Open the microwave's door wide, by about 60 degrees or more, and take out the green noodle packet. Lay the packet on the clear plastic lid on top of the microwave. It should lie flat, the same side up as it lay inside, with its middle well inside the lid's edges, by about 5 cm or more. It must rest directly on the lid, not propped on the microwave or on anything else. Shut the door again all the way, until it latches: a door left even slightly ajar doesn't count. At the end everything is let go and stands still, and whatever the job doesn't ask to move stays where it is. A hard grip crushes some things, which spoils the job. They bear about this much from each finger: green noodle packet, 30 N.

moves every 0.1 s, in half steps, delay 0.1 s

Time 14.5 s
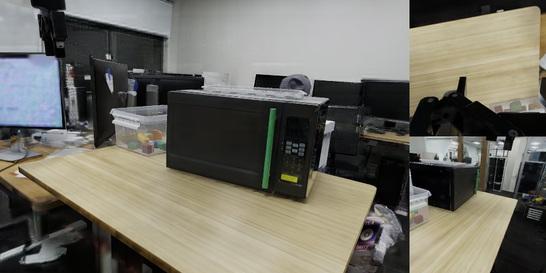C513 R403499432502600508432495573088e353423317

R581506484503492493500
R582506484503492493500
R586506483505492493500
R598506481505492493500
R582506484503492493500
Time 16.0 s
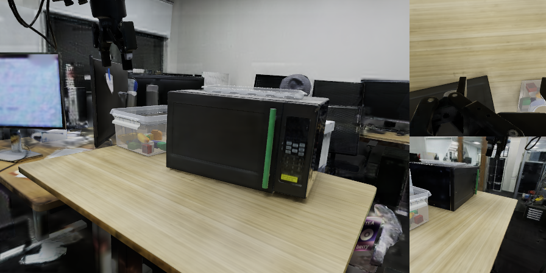C513 R446504421507598516424495565087e362423322

R604498490503490493500
R586498492503492493500
R590500493503492495500
R593500494505492495500
R604498492505492495500
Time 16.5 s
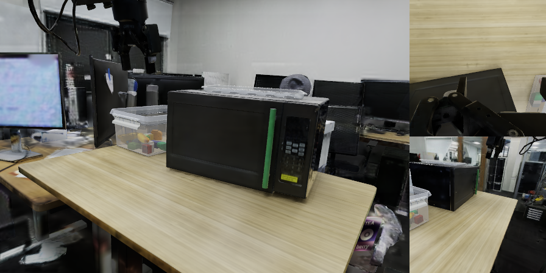C513 R460506417510598517422497562087e367423325

R587498496506494497500
R591498495506492497500
R593498496505492495500
R605498494507490495500
R587498496505492495500
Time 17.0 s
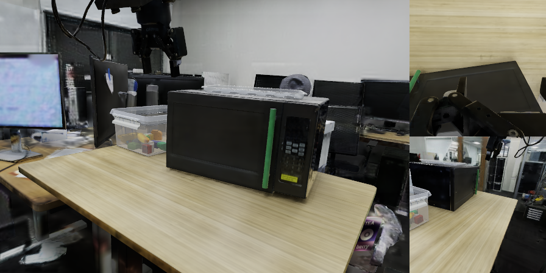C513 R474507414511597520420497559087e373424329

R593500494505492495500
R597500494505492495500
R606498492507492495500
R591498495505494495500
R595498494505492495500
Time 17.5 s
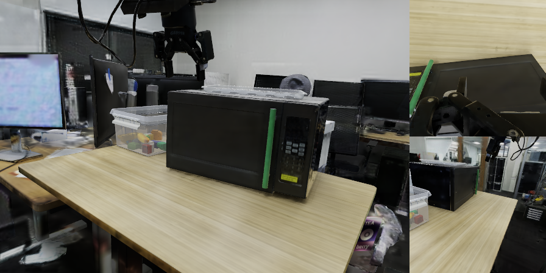C513 R489508411512597522417498556087e380426334

R597498496505492495500
R607498494507490495500
R591498495505492495500
R594500492505492495500
R598500493505492495500
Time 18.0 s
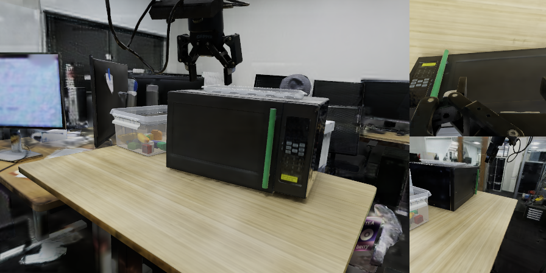C513 R503509408514596525415498553087e388429338

R604498492505492495500
R590498493504492497500
R582498492504492497500
R571496497504492497500
R565494498504494499500
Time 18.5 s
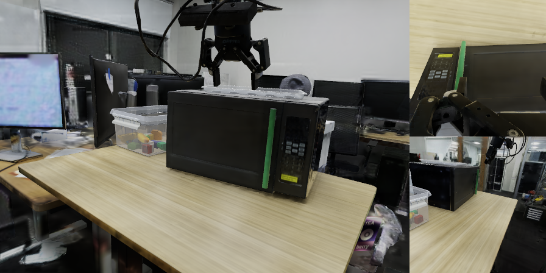C513 R517511405516595528414500551087e396434342

R557494497502494500500
R548492497502494500500
R543492500502494500500
R537492501502494500500
R533492500
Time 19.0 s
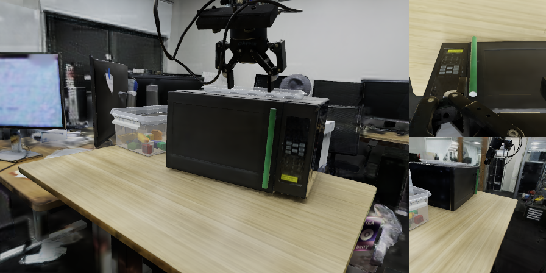C513 R525511404516594528413500549087e402437344

R533492500
R532492498
R526492499
R520492500
R517492503
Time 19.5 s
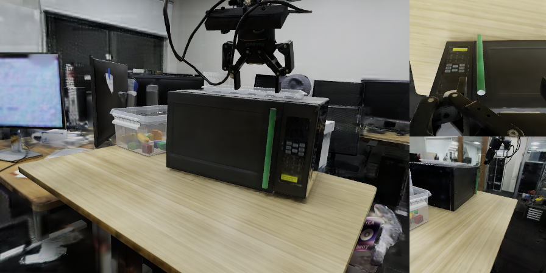C513 R528512403517594528413501549087e405439344

R513490504
R511490504
R511492502
R508494500
R504498501
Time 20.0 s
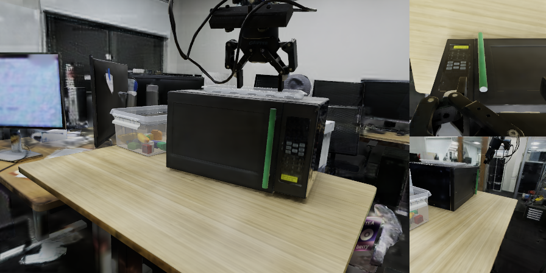C513 R530511403516594529412500548087e406440345

hold
hold
hold
hold
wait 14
R512522512502500500477
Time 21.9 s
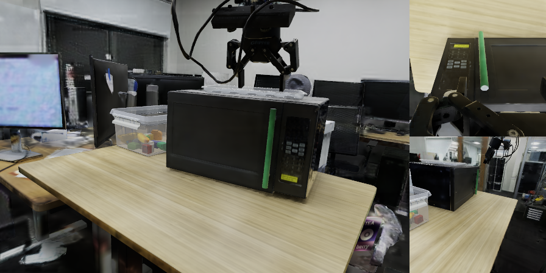C513 R530511404516594529412500547087e407441345

R525546526502500500477
R539564535502500500481
R550572539502500498491
R554564538
R553554534
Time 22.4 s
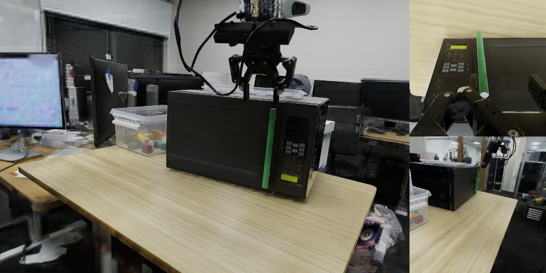C513 R532518407514594530412498547064e410444347

R549540531
R544530528
R539524525
R537522521
R534520520
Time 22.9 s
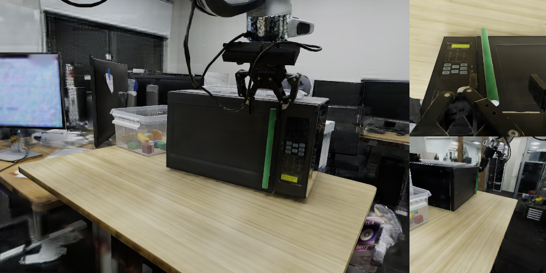C513 R536525411514594530412499547064e415449349

R532520520
R530516519
R528516519
R526516519
R523514516501502496460
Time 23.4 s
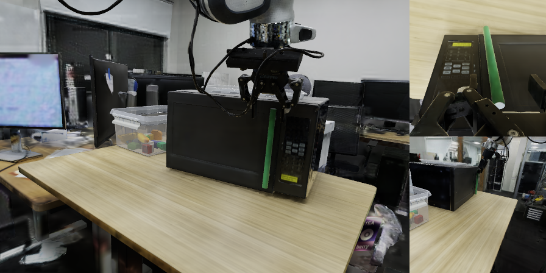C513 R538527412514594530411499546064e417452350

R521512514501502496460
R521508512500502498460
R518506511500502498460
R518506511500502498460
R516506509500502498469
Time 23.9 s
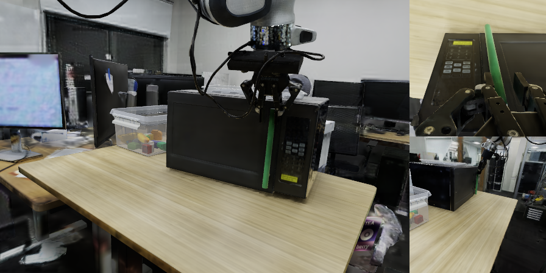C513 R539528413515594530411499546026e418453351

R514506510500502498478
R507506513500500500486
R507506513500500498486
R507506513500500498486
R507506513
R507506513
R507506513
R506506511
R507506513
R507506513
R507506513
R507506513
R507506513
R507506513
R507506513
R507506513
R503506506500504498490
R498506500
R490506490500510498490
R484506481500514498490
R466506462500524498490
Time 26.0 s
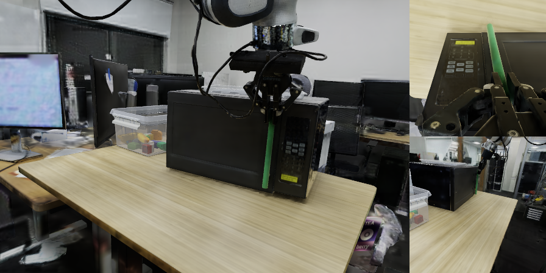C513 R540528413515594530412499548014e418453351

R450506440500530498490
R428506420498534500490
R407506400496536503490
R395506388493534507490
R398506393492524510490
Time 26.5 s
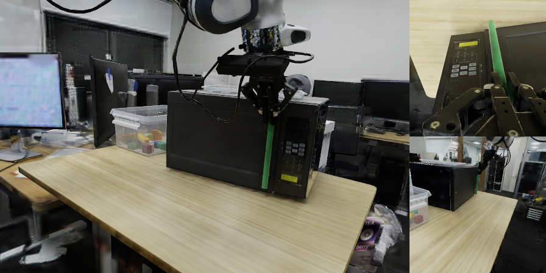C513 R539528411525592530422501562014e412447350

R385506388492526512490
R382504394493528507490
R384506404494530503490
R379506409494532501490
R374506414494534501490
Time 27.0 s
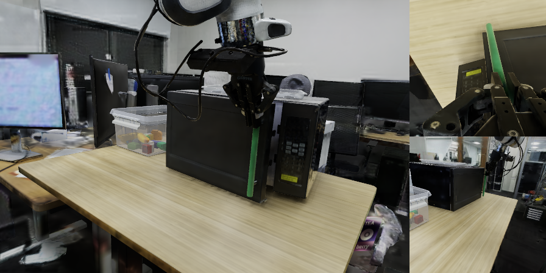C513 R526528398526593524434498575014e401437344

R372504419496534501490
R368504426498534500490
R365504432498534500490
R366504438500532500490
R363504447500532500490
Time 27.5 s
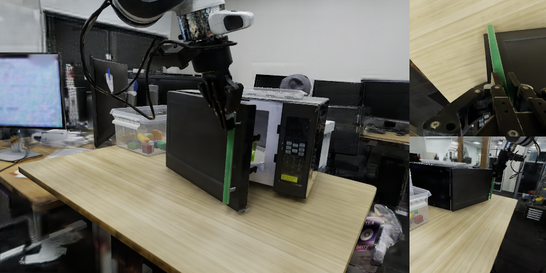C513 R510528388530594516453500588014e387428336

R363504453502532500490
R363504457502532500490
R361504466502532500490
R360504472502532500490
R361504478502530500490
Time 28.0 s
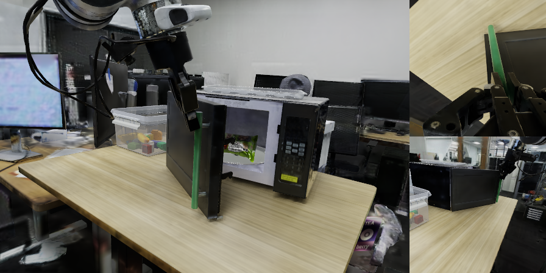C513 R492528382533594508474501597014e374424326

R360504484502530500490
R358504491502532500490
R358504495502532500490
R360504503502532500490
R361504508502530500490
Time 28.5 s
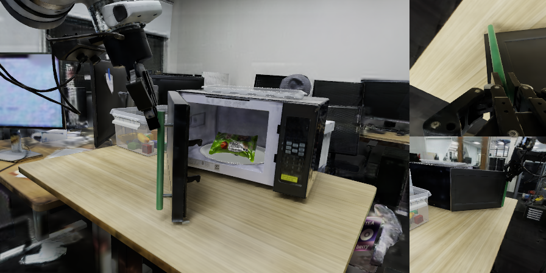C513 R474528380534594501497500600014e361423318

R366504514500530498490
R370504521500528498490
R375504526500528498490
R381504529501528496490
R385504536502528498490
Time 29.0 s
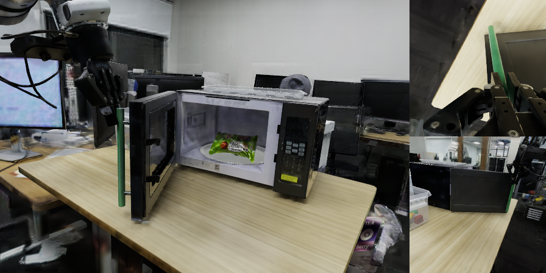C513 R454528382533594492520501598014e349424314

R386502540504528497490
R390502544504528499490
R394502551504528499490
R400502552504528499490
R410502552504526499490
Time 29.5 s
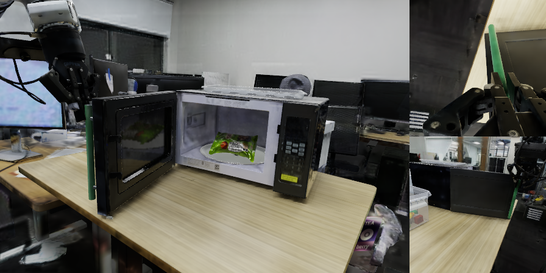C513 R436528389531594485540501592014e342425313

R429502542502520500490
R444502537502516502490
R455502531502514502490
R463502528500512502490
R466502525500510502490
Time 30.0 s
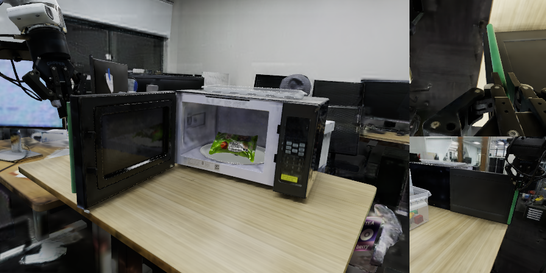C513 R425528396530594482552499585014e341426314

R472502522500508502490
R479502516
R480502514500504502490
R480502514500504502490
R479502516500506502490
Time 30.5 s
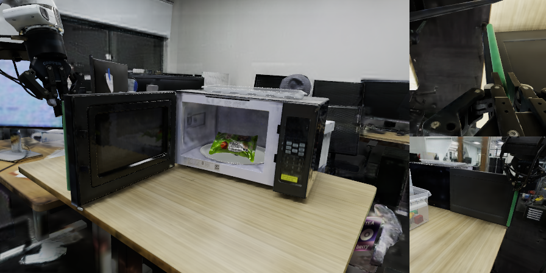C513 R422528398529594480557499582014e341425316

R479502516500506502490
R484502513500504502526
R489502508500502502526
R493502505500500502525
R491506498499500504516
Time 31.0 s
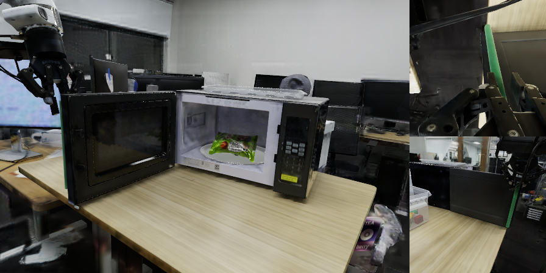C513 R420527402529594480559499581028e342425317

R490510492499500504506
R490510490
R492508489
R496506489
R498504488
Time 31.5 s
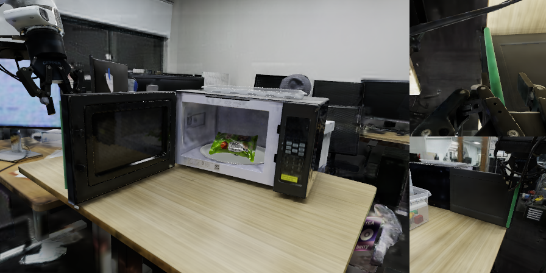C513 R419528402528594480559499581040e343425318

R498502490
R498500492
R499498494
R499496496
R499496496
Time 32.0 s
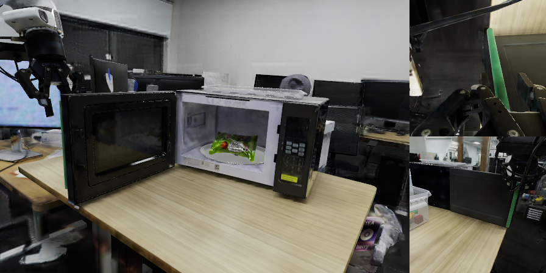C513 R419529401527594480559500580040e343425317

R500496498
hold
hold
hold
hold
hold
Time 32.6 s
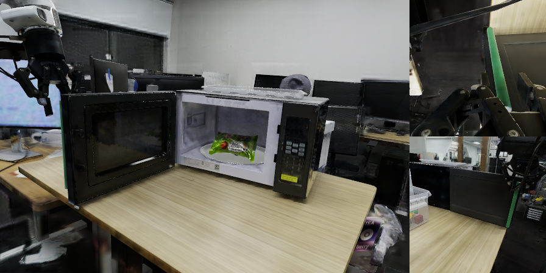C513 R419528401527594480559500581040e342425317

hold
R496462503
R495424505
R503390506504502499526
R514370508510502498526
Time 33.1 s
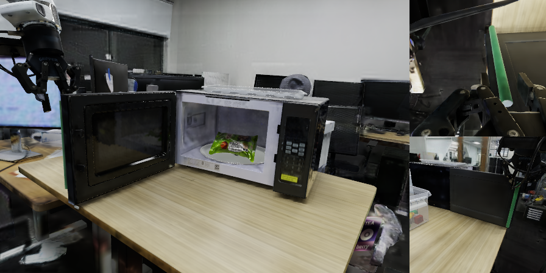C513 R418524400527594480559500581041e341426315

R541394502522506500523
R567424497533510500513
R564458494529510501500
R578478495535510499500
R587490496538510497500
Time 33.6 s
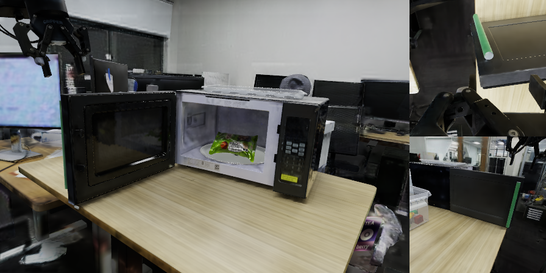C513 R425507400526596492563489577066e337427308

R577496495532510496500
R584496490534510496500
R590494491538510495500
R582494494534510496500
R590496493533508494500
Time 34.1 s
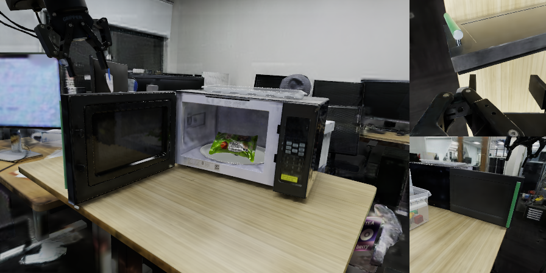C513 R439506399526596512567473569066e338428306

R595498498533508490500
R600502503533506490500
R607514508530506484500
R611524513525504481500
R611530517524504477500
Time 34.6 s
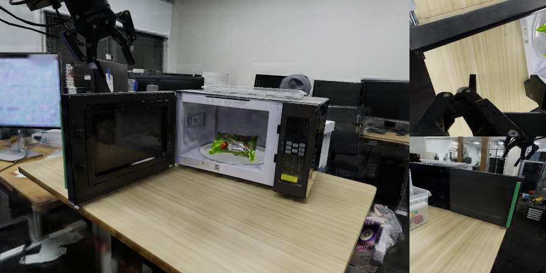C513 R455504398533589531567455560066e342427305

R585528516517502482500
R582532523515500481500
R585534528516500479500
R594538533517500474500
R576538526512500479500
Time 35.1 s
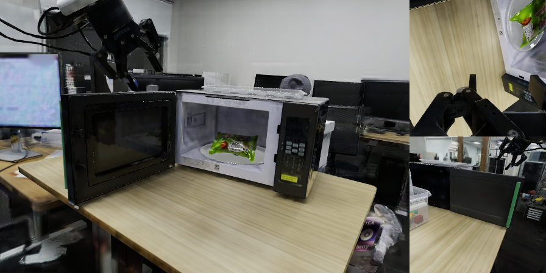C513 R470508400543580542560440552066e352424310

R577544530510500480500
R572540537511498482500
R564532535509498484500
R562522535507498484500
R561518533505500483500
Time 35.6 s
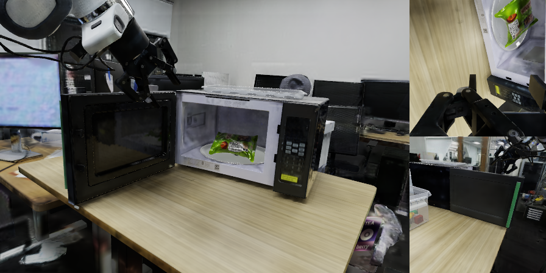C513 R479516404550571549554430547066e368423314

R554508528503500485500
R551506533504498487500
R549506533504498489500
R556514548506494489500
R563518561510490486500
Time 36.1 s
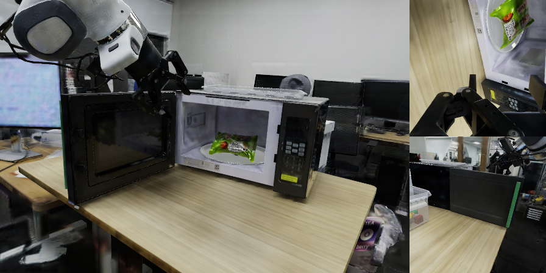C513 R486522409552568552550427546066e383426315

R565522575511486486500e632552499
R569528582514482487500e645568490
R567534585516478489500
R569536584517476491500
R575536583517476491500e637596482
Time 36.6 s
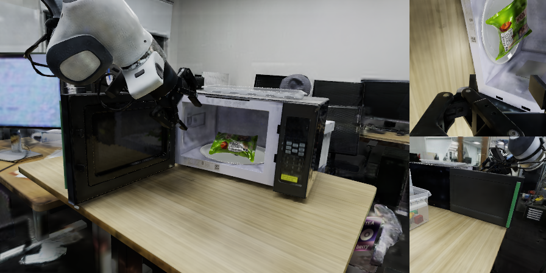C513 R493530420549565558543424548066e402433317

R579530581516478489500
R581530580514478487500
R579526583512478488500
R576522579510478488500
R569506564510484490500
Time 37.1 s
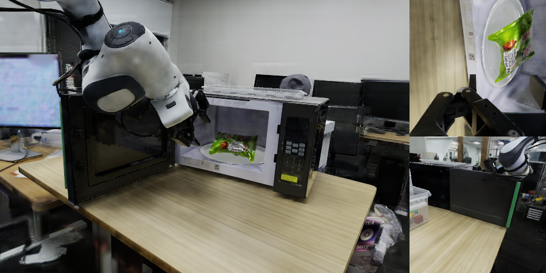C513 R500543431540562568534421551066e421448316

R566500555508486490500
R562494547506486491500
R559490542506488489500
R558486538504490489500
R553484533504492489500
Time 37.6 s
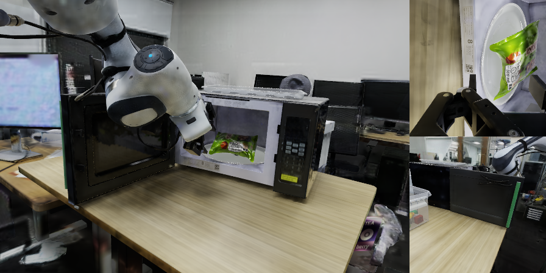C513 R504549439533560573529420553066e430459316

R550480529504494489500
R550478525504496489500
R549476523504496489500
R549476521504496491500
R547476520504496491500
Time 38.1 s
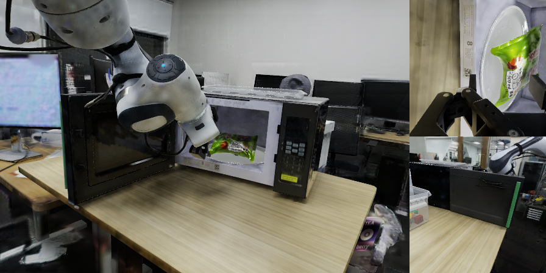C513 R506552443530560575526420554066e433464318

R546472516502498491500
R543470512502500489500
R540466509502502489500
R538464509502502489500
R538462507502502489500
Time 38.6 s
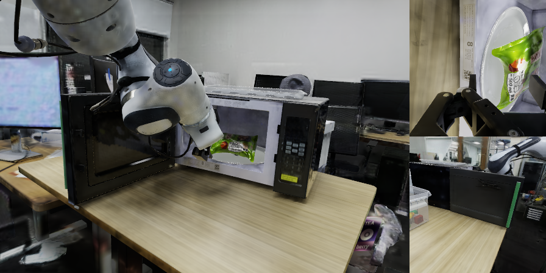C513 R507554445528560575525420554066e434466318

R540462505502502489500
R533468504502502491500
R523478502
R509490502
hold
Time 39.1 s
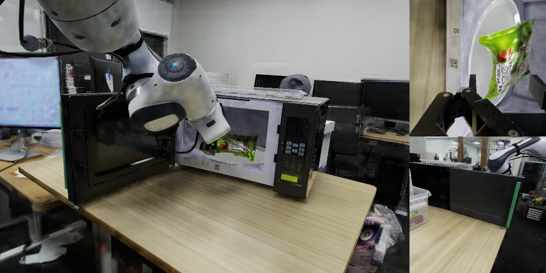C513 R512549445531557576521418554066e434466319

hold
hold
hold
hold
hold
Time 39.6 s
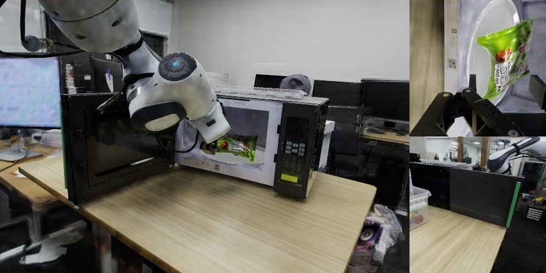C513 R512549446531557576521418553066e434466319

R511514516
R523528534
R535536554502500500500
R542540569
R545536575506500499500
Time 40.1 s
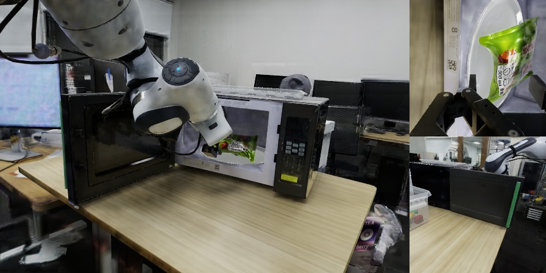C513 R514552449531558575521418554066e435469323

R549532572506500499500
R548524568508500498500
R547518562508500498500
R545510556507500497500
R543506553507500497500
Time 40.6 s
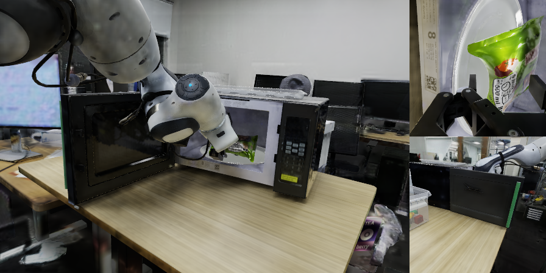C513 R520558461531556577521417551066e438479333

R540504549507500497500
R537504546507500497500
R537508542507500495500
R534512538507498495500
R531516535507498495500
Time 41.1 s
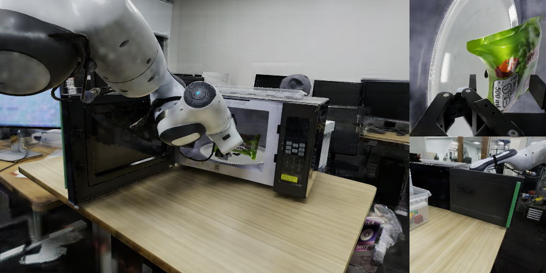C513 R524559469532553579521415548066e439487340

R531516533507498495500
R529510533507498495500
R526508532507498497500
R524510530506498497500
R524510530506498497500
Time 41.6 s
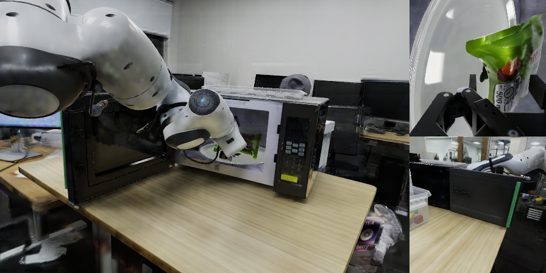C513 R528561474533550580519413546066e439493344

R522510528506498497500
R522510528506498497500
R516510519
R516510517
R516510517
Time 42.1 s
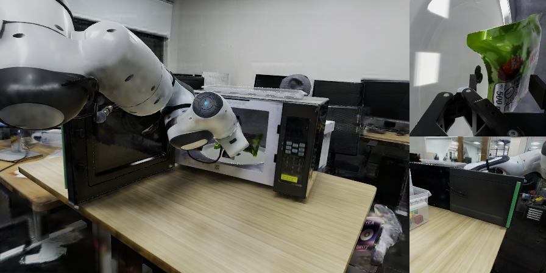C513 R530560479534548581518412544066e438498348

R516510517
R516510519504498499500
R516508519
R516508517
R512508512
